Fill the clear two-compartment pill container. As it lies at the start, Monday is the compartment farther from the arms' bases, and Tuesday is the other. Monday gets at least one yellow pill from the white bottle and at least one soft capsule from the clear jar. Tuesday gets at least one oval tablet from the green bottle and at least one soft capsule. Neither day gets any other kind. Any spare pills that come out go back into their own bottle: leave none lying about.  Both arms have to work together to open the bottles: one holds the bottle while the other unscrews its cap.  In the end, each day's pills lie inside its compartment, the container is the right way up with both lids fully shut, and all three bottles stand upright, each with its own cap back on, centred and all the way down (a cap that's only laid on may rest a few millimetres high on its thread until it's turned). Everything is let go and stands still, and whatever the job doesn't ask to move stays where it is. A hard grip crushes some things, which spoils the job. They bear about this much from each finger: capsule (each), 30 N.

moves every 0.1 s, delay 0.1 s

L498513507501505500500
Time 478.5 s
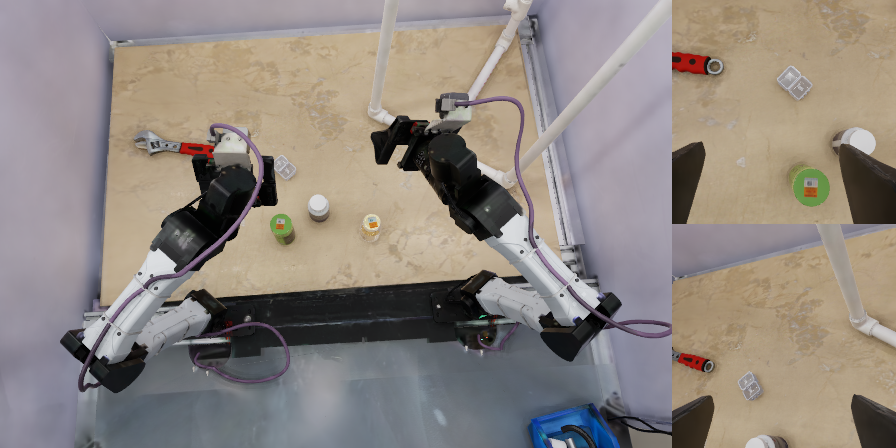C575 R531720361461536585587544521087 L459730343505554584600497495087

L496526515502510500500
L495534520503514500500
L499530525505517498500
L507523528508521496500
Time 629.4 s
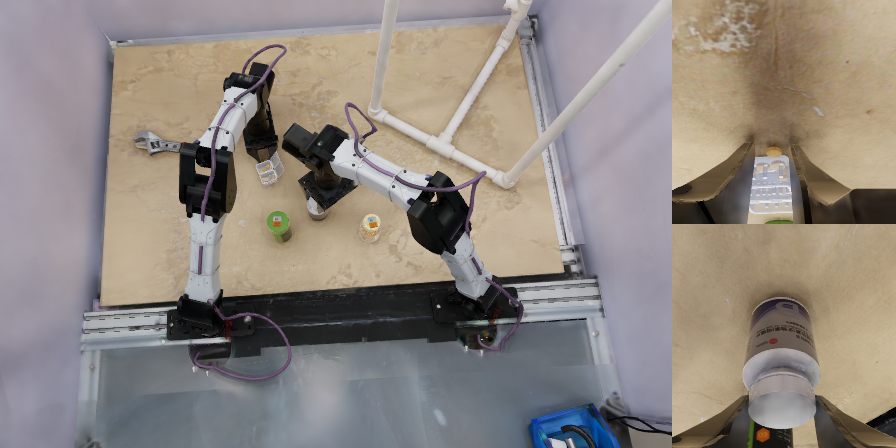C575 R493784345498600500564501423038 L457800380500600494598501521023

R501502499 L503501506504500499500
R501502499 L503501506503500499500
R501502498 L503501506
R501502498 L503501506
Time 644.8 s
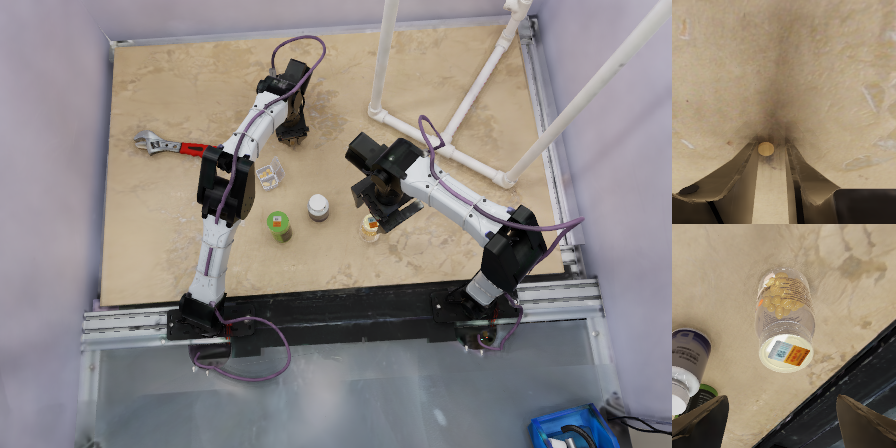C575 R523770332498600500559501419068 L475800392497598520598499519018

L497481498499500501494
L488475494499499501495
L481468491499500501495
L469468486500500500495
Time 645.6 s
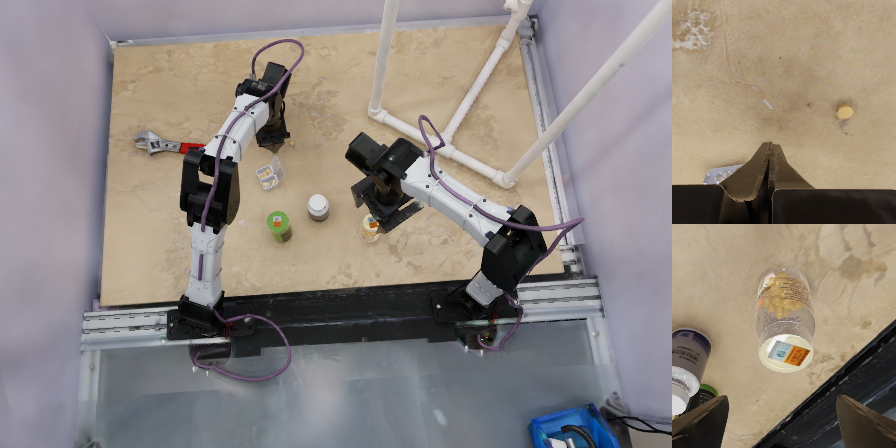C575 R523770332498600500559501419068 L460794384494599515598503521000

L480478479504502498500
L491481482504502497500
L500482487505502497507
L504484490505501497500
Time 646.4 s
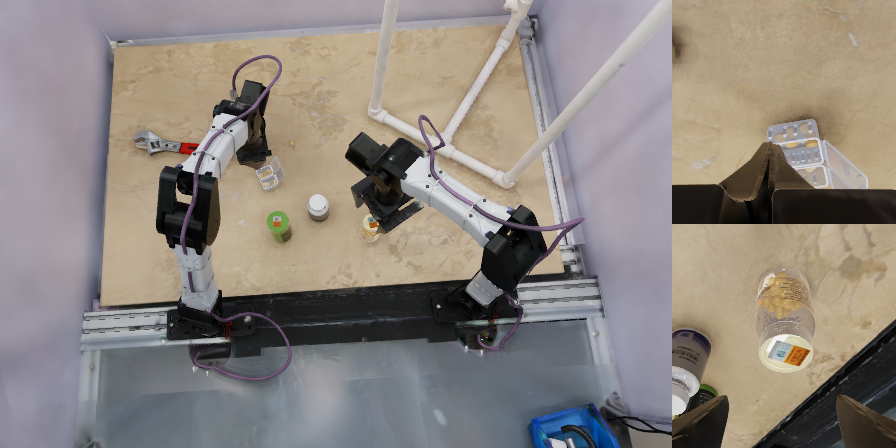C575 R523770332498600500559501419068 L454793372494598516598503520000

L509488497503500497500
L508491495503500497500
L508492495503500497500
L508492494503499497500
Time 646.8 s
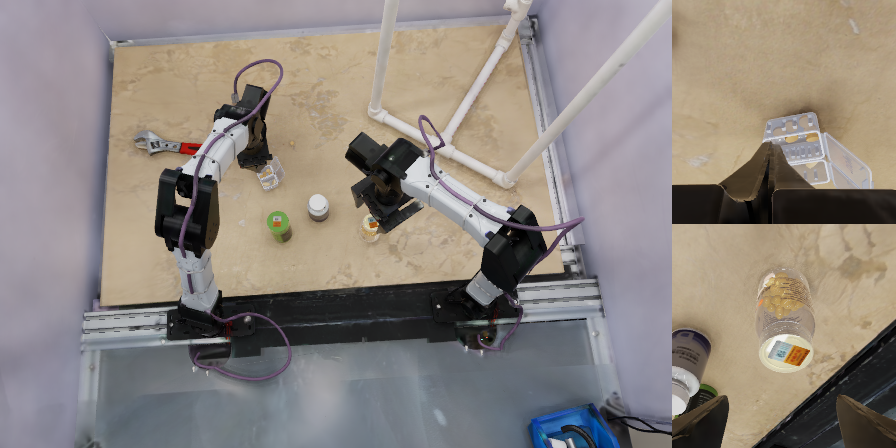C575 R523770332498600500559501419068 L454794370494598517598503519000

L508488498503499497500
L508488499502499497500
L507488500502499497500
L507488500502499497500
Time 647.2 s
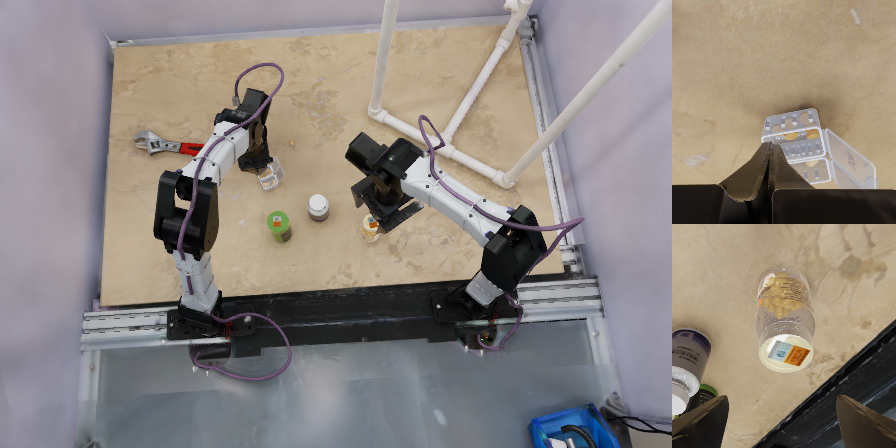C575 R523770332498600500559501419068 L454794370494598518598502519000

L507488500502499497500
L506488500502499497500
L506488500502499498500
L505490499
L503494499
L501498499
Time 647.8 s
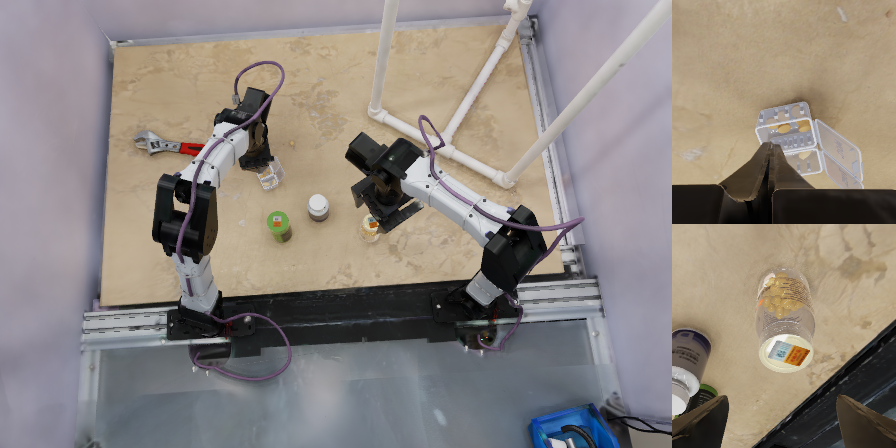C575 R523770332498600500559501419068 L456791370496598520598500520000

hold
hold
hold
L500500502
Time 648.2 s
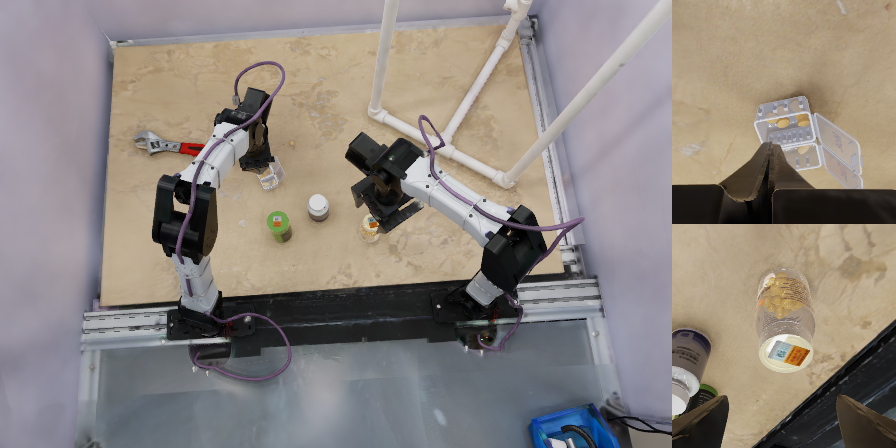C575 R523770332498600500559501419068 L456791369496598519598501520000

L500500502
L500500502
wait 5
L498496511500500500525
L496491521500500500525
L496493533499500500519
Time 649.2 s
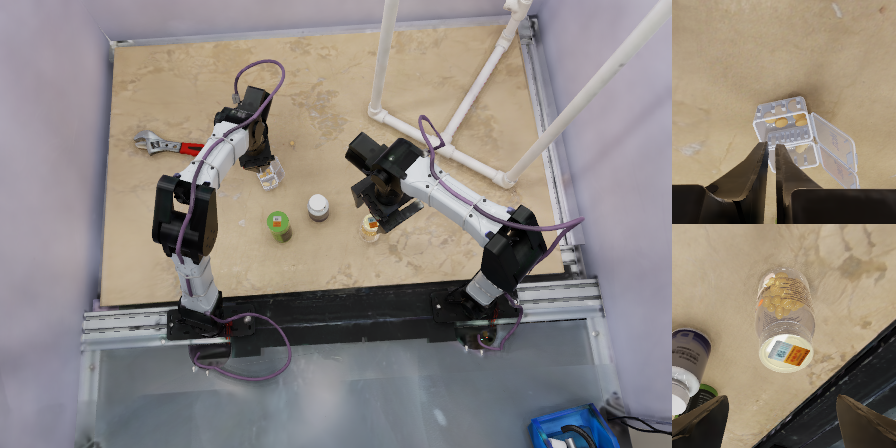C575 R523770332498600500559501419068 L456789371496598521598500520014

L494503536
L503514528494501501500
L514519519494502502500
L526518512494503502500
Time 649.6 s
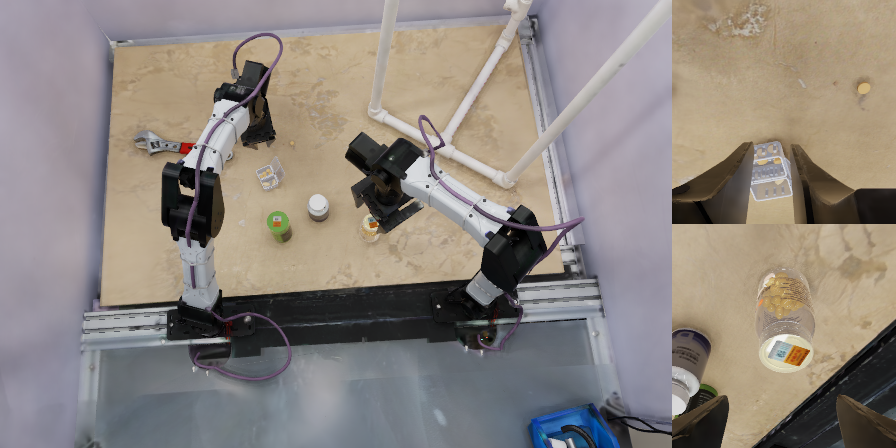C575 R523770332498600500559501419068 L458788386497597524598498522024

L531515509495502502500
L526513504496501501500
L521513501496500501500
L515514499495499502500
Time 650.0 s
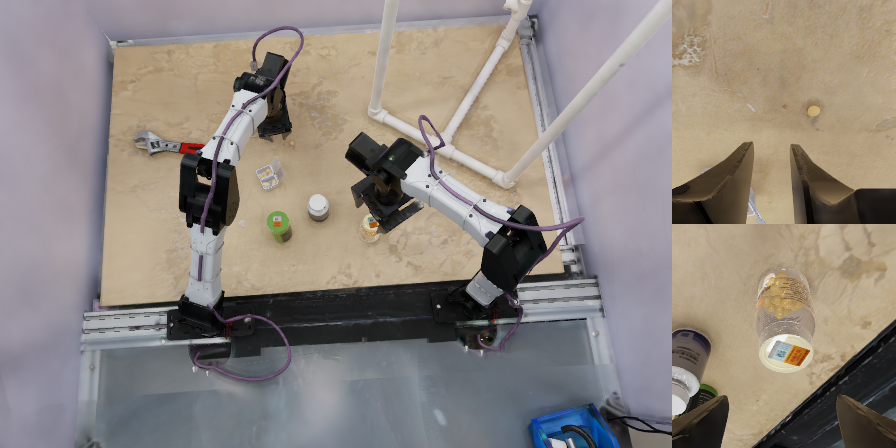C575 R523770332498600500559501419068 L467789390498597523598497518024

L515513503496498502500
L513514503497499502500
L510514497496499502500
L505515496496499503500
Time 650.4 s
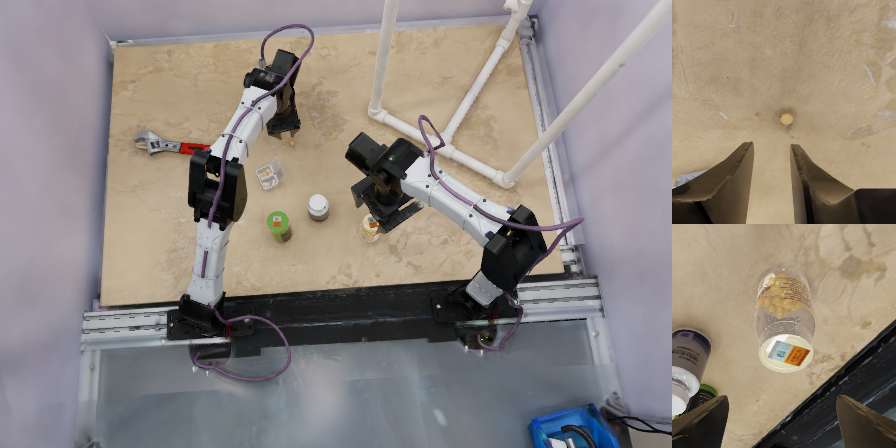C575 R523770332498600500559501419068 L472791392499598522598497519024

L502515497497499503500
L502517499497499503500
L503519498497500503500
L503519499498500503500
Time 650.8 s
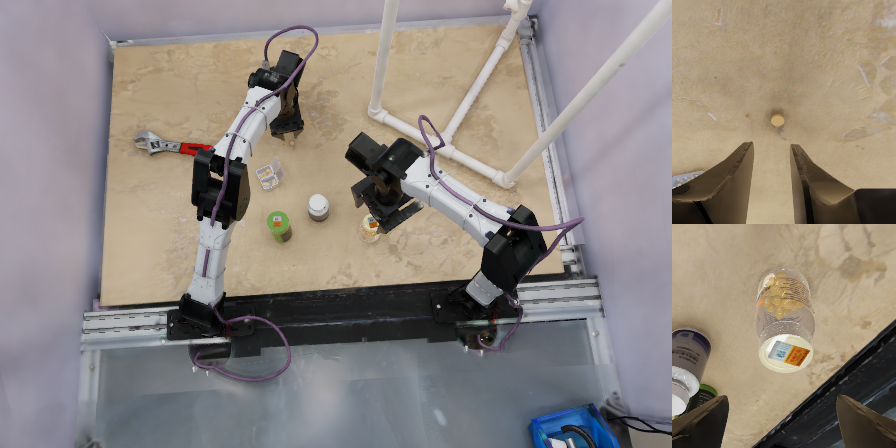C575 R524770332498600500559501419068 L473792392498598521598497520024

L502518499498500503500
L501515499
L500513500
L499512500
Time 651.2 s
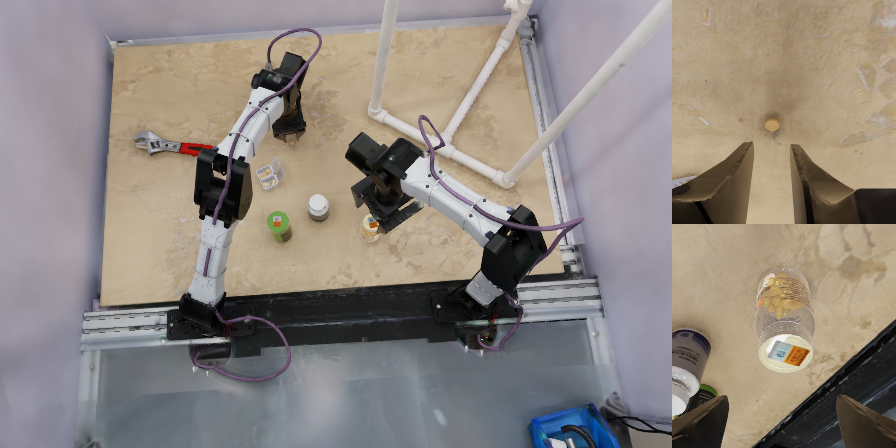C575 R524770332498600500559501419068 L474794392498598520598498519024

L499512500
L499512500
L499512500
L499511500
L499508499
L499504499
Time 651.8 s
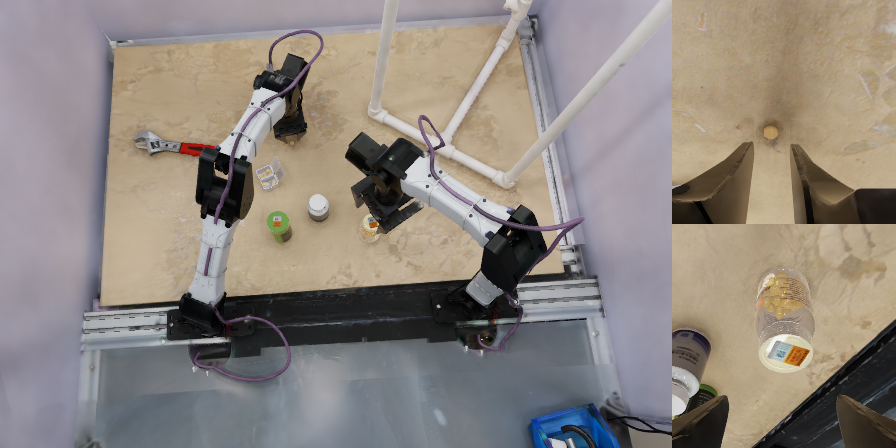C575 R524770332498600500559501419068 L474796392497598520598499520024

hold
hold
hold
hold
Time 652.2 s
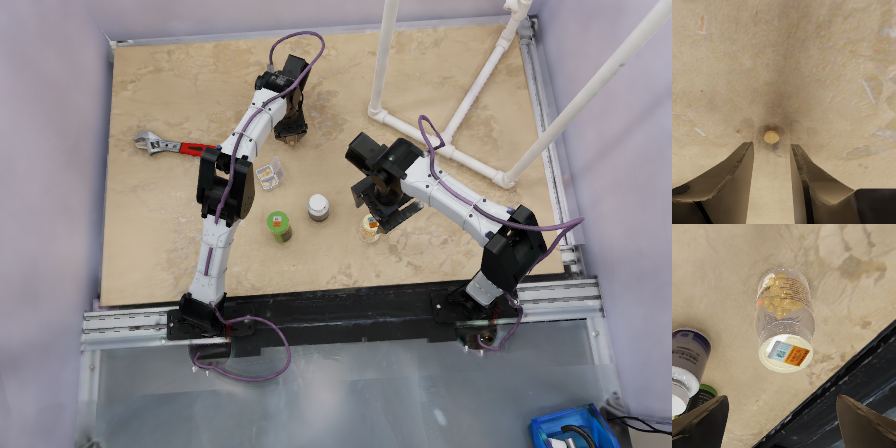C575 R524770332498600500559501419068 L474797392496598520598500520024

hold
L499503499
L499505499
L499507499
L500507500
L500507501
